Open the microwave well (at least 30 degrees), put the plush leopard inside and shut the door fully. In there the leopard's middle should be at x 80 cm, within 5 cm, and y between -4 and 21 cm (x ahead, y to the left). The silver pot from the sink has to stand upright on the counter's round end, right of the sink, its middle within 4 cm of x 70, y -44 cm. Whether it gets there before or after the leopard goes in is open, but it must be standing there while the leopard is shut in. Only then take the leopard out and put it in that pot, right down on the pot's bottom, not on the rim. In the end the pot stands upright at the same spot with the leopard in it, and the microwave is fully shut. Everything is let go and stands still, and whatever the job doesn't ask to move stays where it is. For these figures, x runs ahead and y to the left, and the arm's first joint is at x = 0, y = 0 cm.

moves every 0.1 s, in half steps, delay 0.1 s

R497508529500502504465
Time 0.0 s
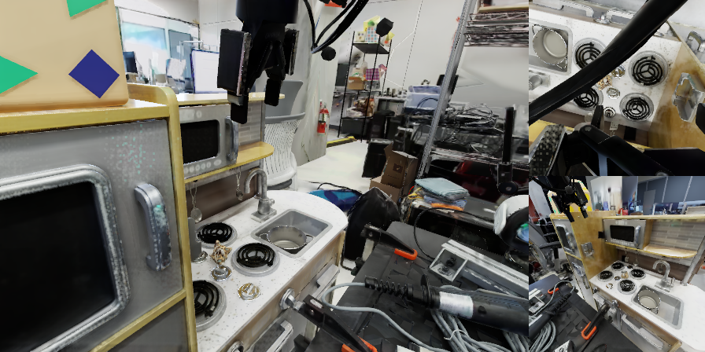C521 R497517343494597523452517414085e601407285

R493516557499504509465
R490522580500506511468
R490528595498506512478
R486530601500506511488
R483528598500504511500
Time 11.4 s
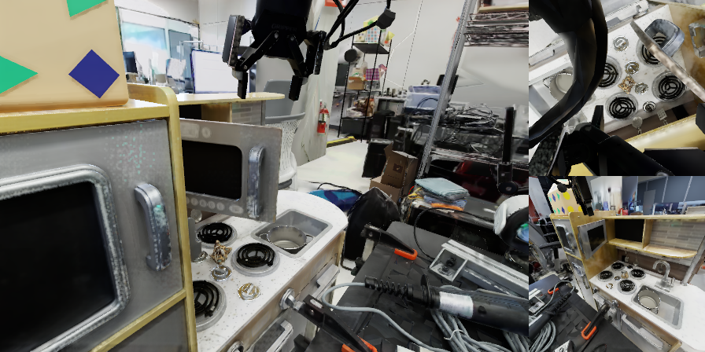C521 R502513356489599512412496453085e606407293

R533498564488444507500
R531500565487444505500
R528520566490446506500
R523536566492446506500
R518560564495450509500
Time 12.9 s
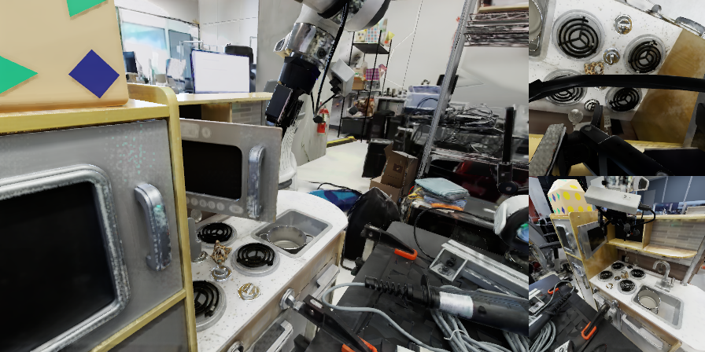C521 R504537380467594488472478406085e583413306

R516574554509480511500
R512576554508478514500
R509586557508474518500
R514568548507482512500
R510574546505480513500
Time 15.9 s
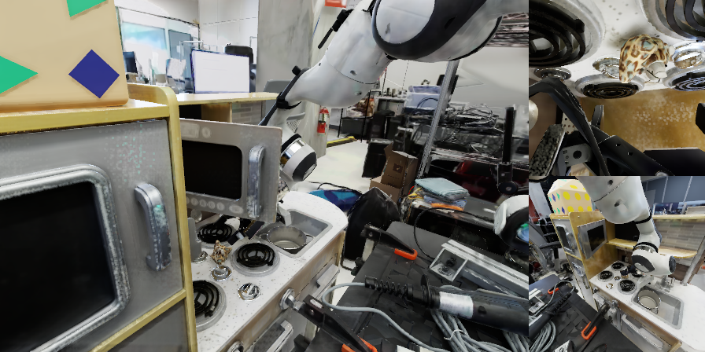C521 R473604395431557455553498415085e560481351

R524518511502494504500
R527514513
R529510512
R531508511
R530508509
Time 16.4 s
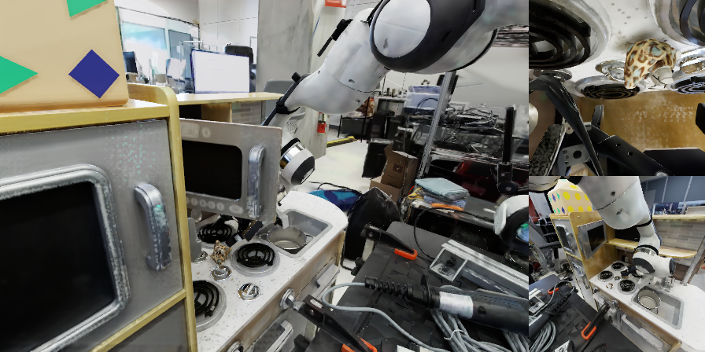C521 R472605395430555454555500416085e561484352

R532508508
R526506506
R519504505
R509502501
R502500495
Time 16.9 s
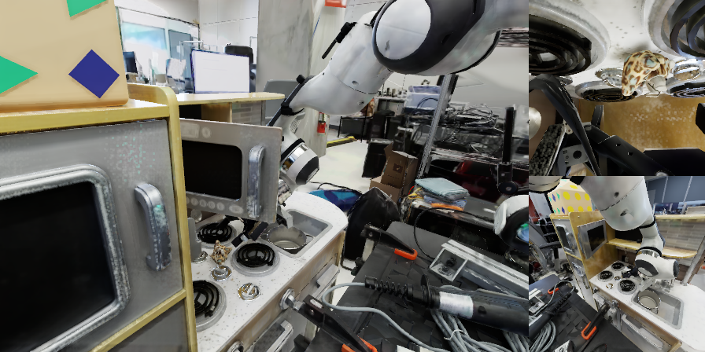C521 R476606397431555454556500417085e562485353

R498498494
R498498494
hold
hold
hold
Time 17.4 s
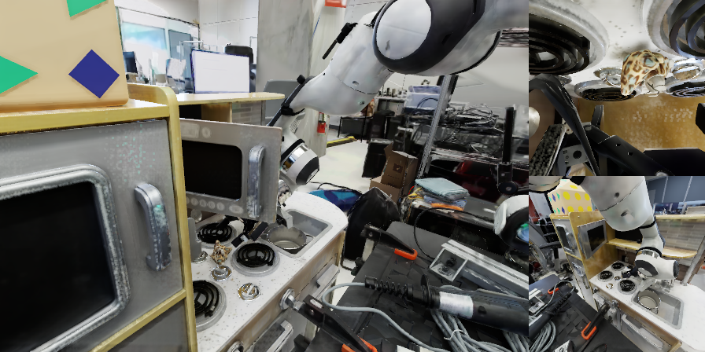C521 R476606396431555453556500417085e562485353

R496518495
R490534491
R487544490
R487540495
R484540502
R482536510
R482534514
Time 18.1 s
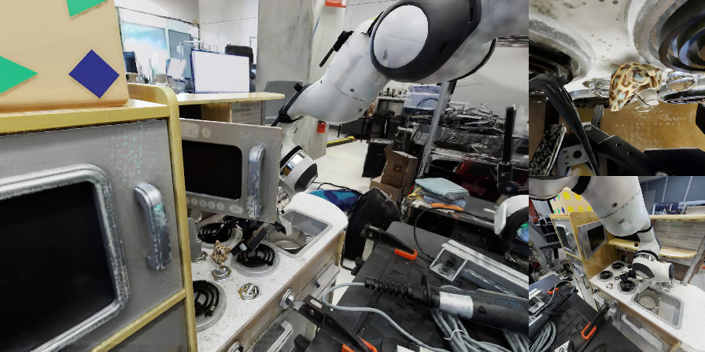C521 R475610393432555452557498418085e562488353

R482534514
R482532514
R481532512
R481532512
R484528513
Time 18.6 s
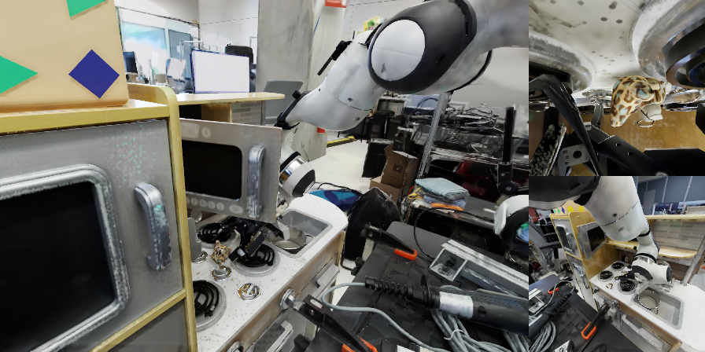C521 R474614392432555452557499418085e561492353

R486522514
R489518515504504498500
R489514515504504498500
R489512515503504497500
R489512515
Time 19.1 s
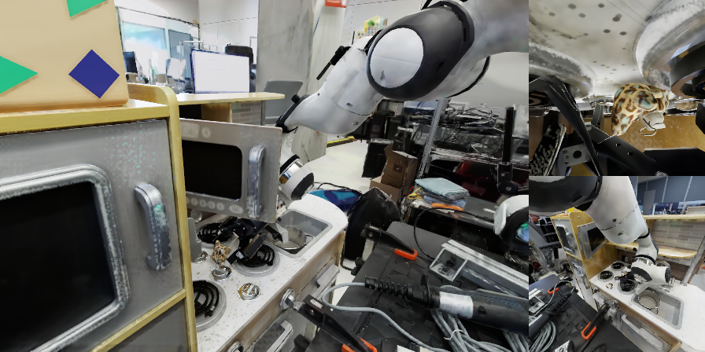C521 R473616392431555452557500418085e561494352

R491512510
R494510507
R497506503
hold
hold
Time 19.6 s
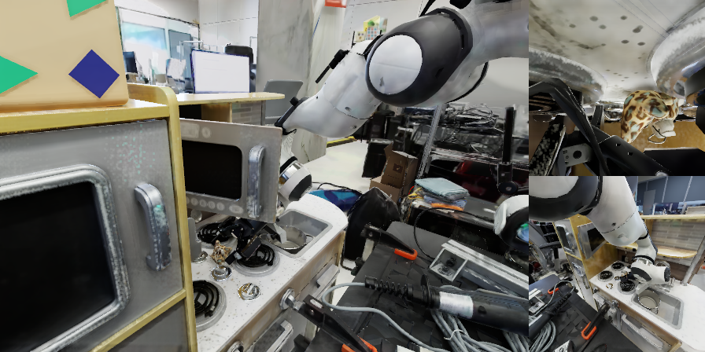C521 R472618393431556454556500417085e561496352

hold
hold
hold
hold
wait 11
R502498499500500500460
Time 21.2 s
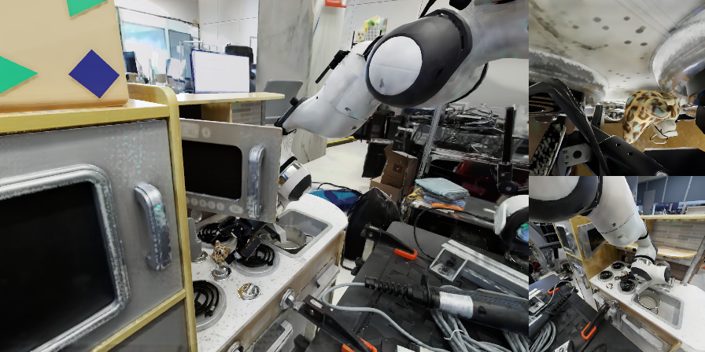C521 R472618394432556454556500417085e561496352

R502498499500500500460
R502498499500500500460
R502498499500500500460
R502498499500500500460
R502498499500500500460
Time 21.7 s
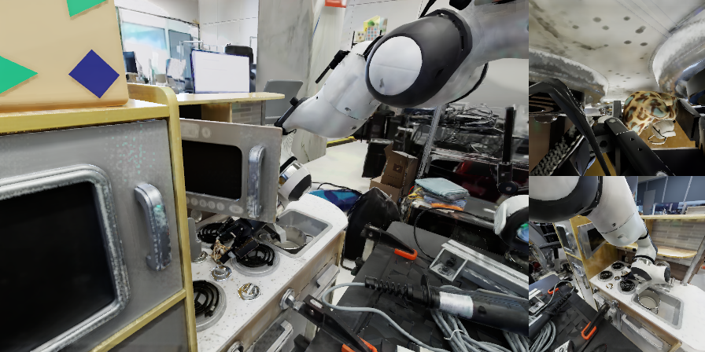C521 R472618394432556454556500417049e561496352

R502498499500500500460
R502498499500500500460
R502498499501500502460
hold
hold
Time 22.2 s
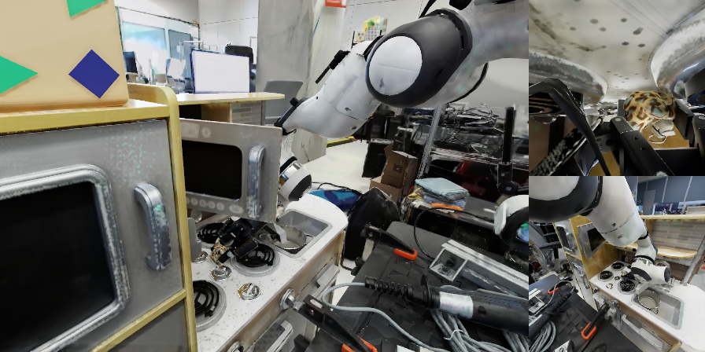C521 R472618394432556454556499417045e561496352

hold
hold
R512452502
R522406502
R520410500
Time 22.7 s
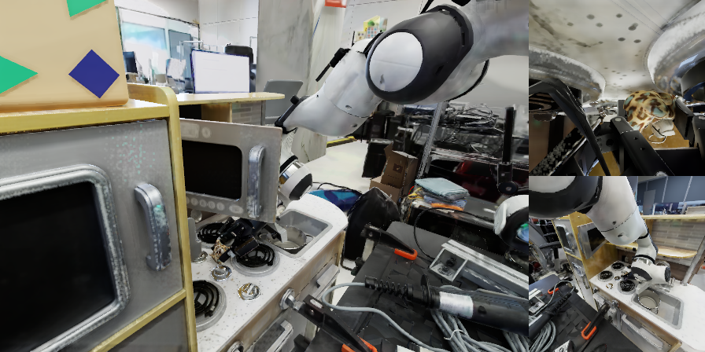C521 R473616394432556454556499417045e561494352

R514428498
R510462492
R506490484
R504504488
R499508498
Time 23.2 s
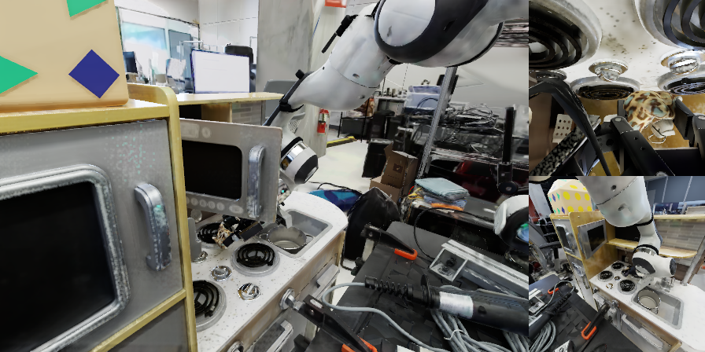C521 R475605393431556454556500417045e562482353

R495504509
R493500514
R493500514
R492500512
R493500509
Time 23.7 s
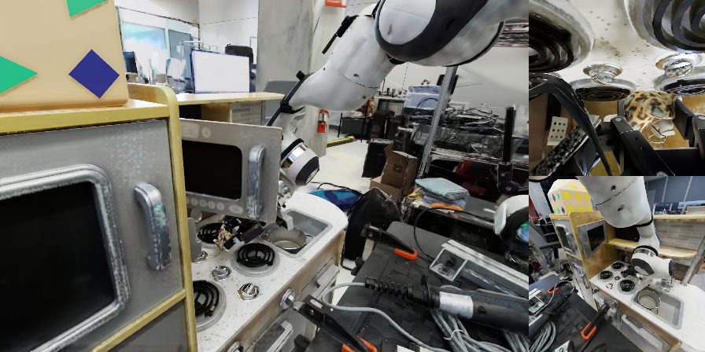C521 R476606393431556454556500417045e562481353

R494502507
R495504504
R496506502
R498508501
R500508500
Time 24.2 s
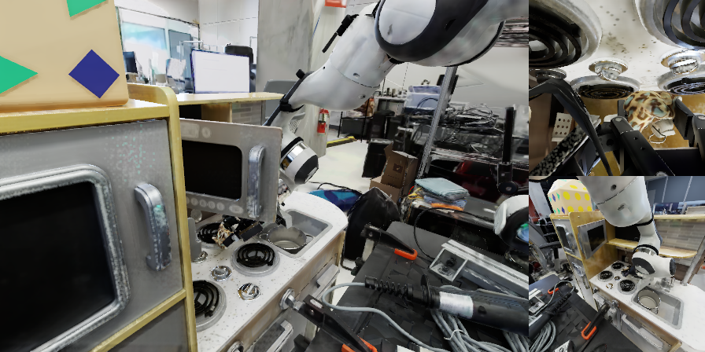C521 R475605394431556454556501417045e562482353

R500508500
R500504500
hold
hold
hold
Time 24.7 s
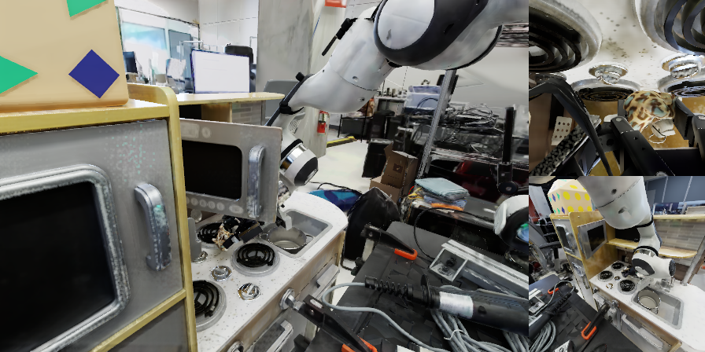C521 R475606394431556454556501417044e562483353

hold
hold
hold
R503460497498516501490
R506424493498532501490
R509388490497546503490
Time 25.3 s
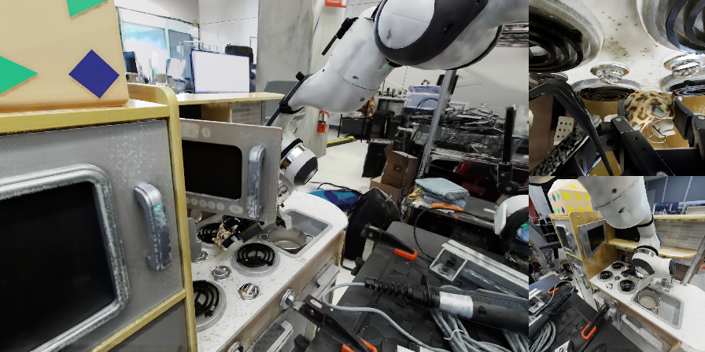C521 R474605395430556456553500415044e563481353

R520362481497552503490
R531350470502552504490
R541348463503552503490
R549352458503552501490
R552356454502550499490
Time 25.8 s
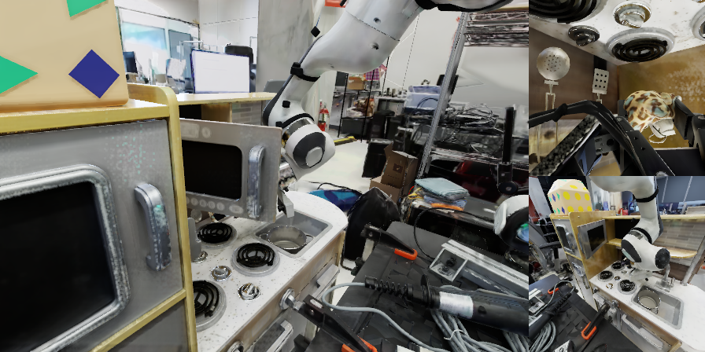C521 R471584397416551480522499403044e567459349

R551362457504550498490
R548364460504550498490
R528378469504544498490
R510392476504536498490
R480422489505524496490e490444430
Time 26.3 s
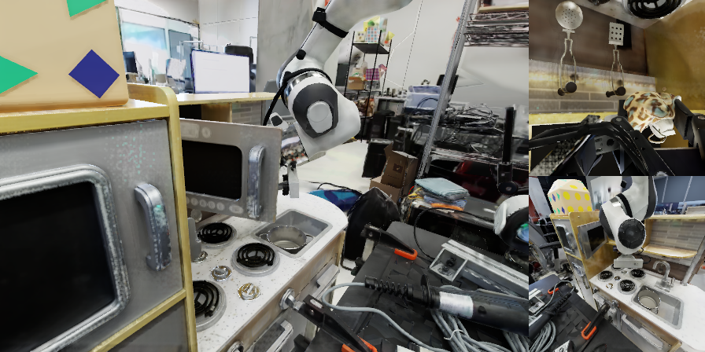C521 R472563394413549505493498400044e573438339

R456446499505516496490e469474448
R449468502505510496490
R434484514503510497490
R427492526503508497490
R423502534501508497490
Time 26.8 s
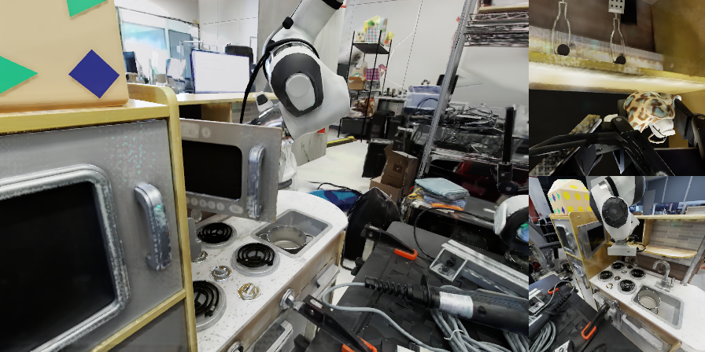C521 R462551393414549514484499401044e569433331

R440510532501506497490
R447524529500506496490e449542497
R456530525500504496490e451540497
R462532523500504496490
R465528519
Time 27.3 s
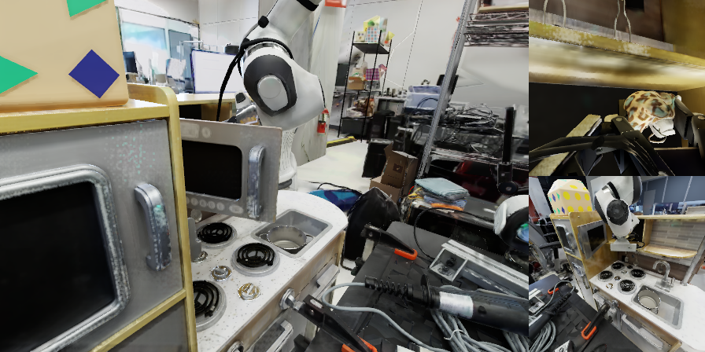C521 R451551396414549515482499402044e563438332

R473524518
R479520517
R483518516
R484518513
R484516513e473520487
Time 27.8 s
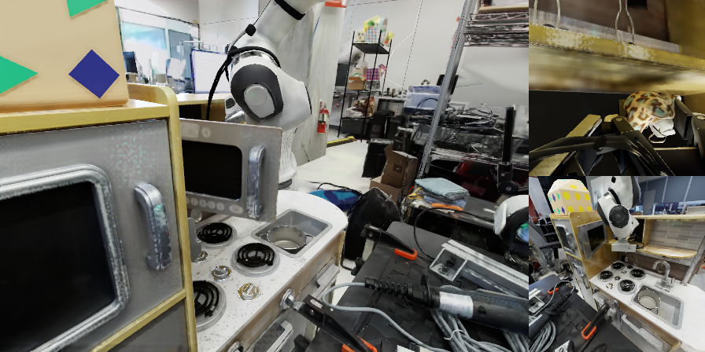C521 R445554398414548515481498402044e558443332

R485516511e472518486
R490514508
R493510505
R499508507
R503506507
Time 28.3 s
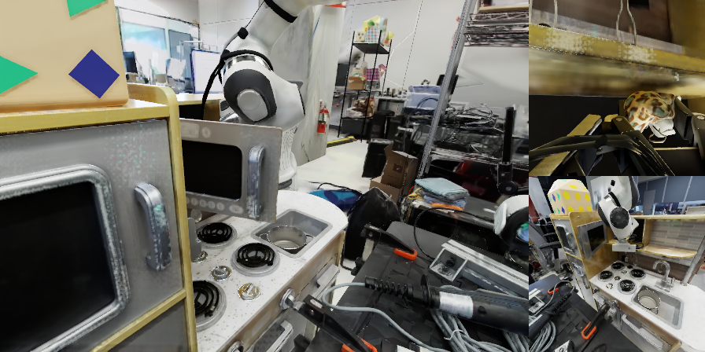C521 R442555398414549516481499402044e555446332

R505506507
R504506505
R503506503
R500504500
hold
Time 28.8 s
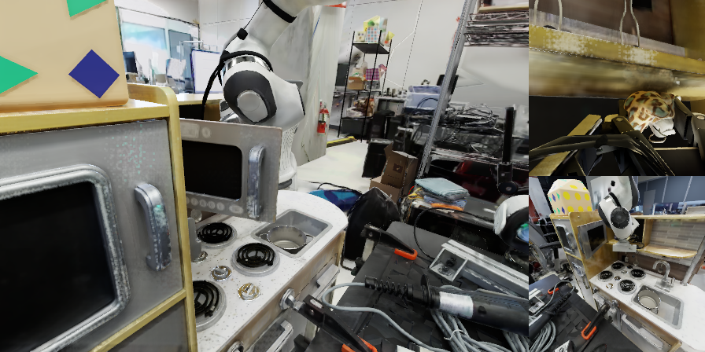C521 R443556399415550516481499402043e555446331

hold
hold
hold
hold
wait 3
R503498501500500500524
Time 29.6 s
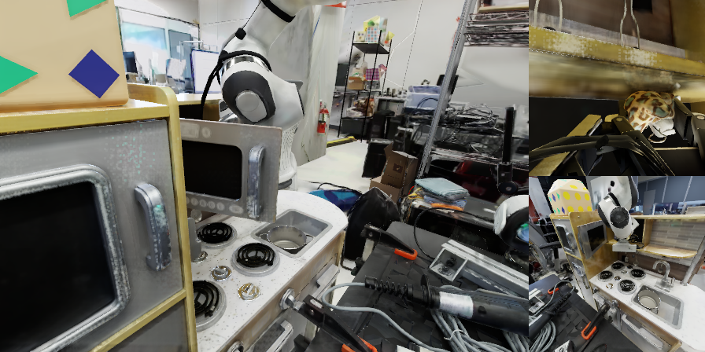C521 R443556399415550517481500402043e554446331

R504498500500500500524
R513492499500500500524
R523486497500500500517
R562462487500500500508
R600438475
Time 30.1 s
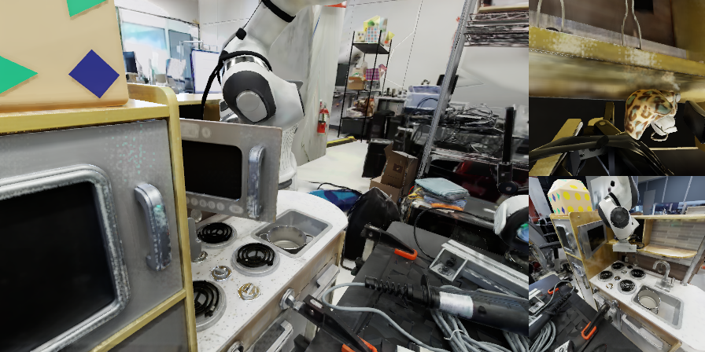C521 R444556400415551517480500402067e555445331

R629412457497496493500
R609418454498494494500
R611406438495492489500
R611402419489488479500
R620396402485486465500
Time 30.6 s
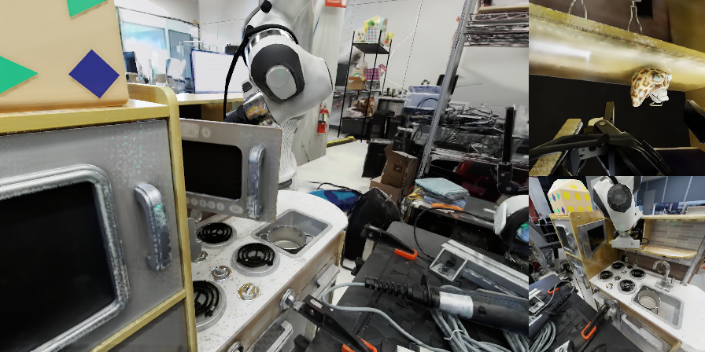C521 R459546399418555517480500402067e564432326

R593416416488488472500
R595408410487490469500
R600416406485488465500
R589438417487490469500
R595428410486490467500
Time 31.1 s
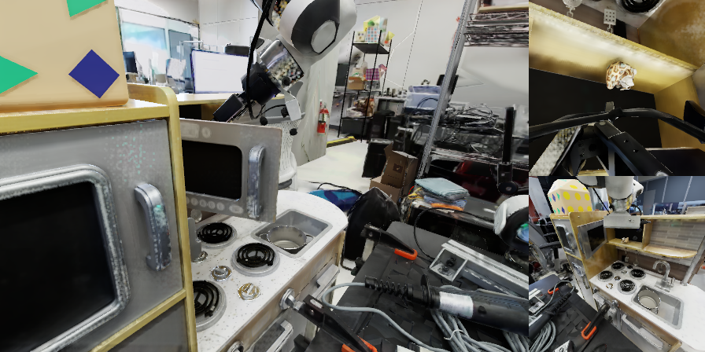C521 R472530389430571507486496401067e577418315

R604422402484488461500
R602430390486488460500
R594436383487488464500
R580452386491490469500
R565472382495490472500
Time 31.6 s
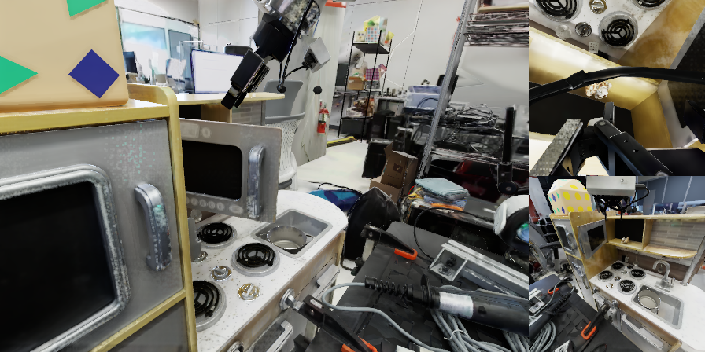C521 R483517379446584500490494401067e589411303

R553486378500488474500
R544494377503488475500
R536500374505488476500
R532504374508488477500
R531506377508490477500
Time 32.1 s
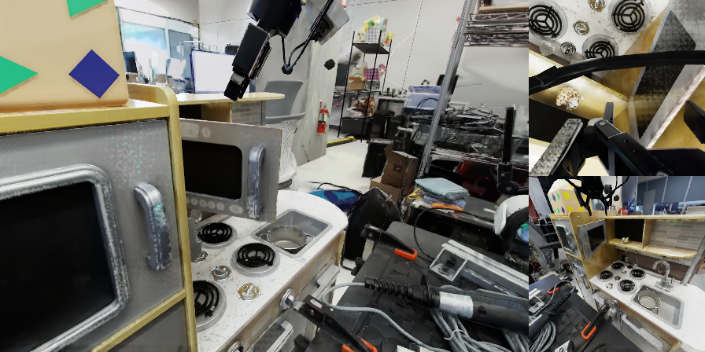C521 R486512362458591500495497400067e597407294

R533508402508492482500
R534508405508492482500
R535510407509492481500
R531512398513490479500
R534510414509492481500
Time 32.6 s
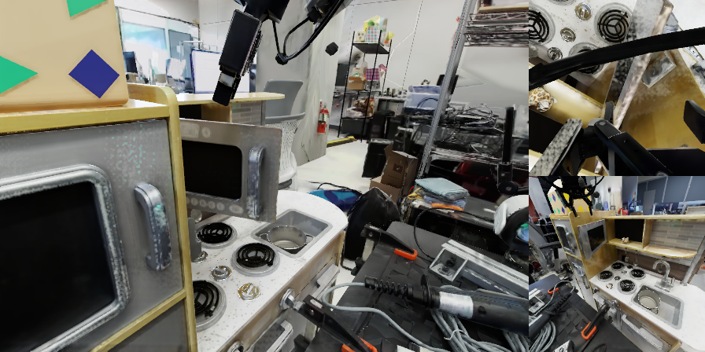C521 R485512343467594504501504400067e601407287

R534532425508494484500
R537554437508494484500
R536560450506496484500
R532574482504500490500
R528584514502504495500
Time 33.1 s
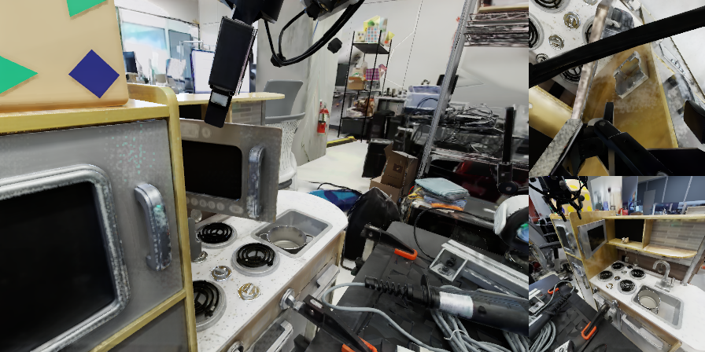C521 R485517330473596507505509400067e601407284

R525578529503506497500
R527560554501510497500
R526536572500512500500
R526520589501516502500
R524510572500512500500
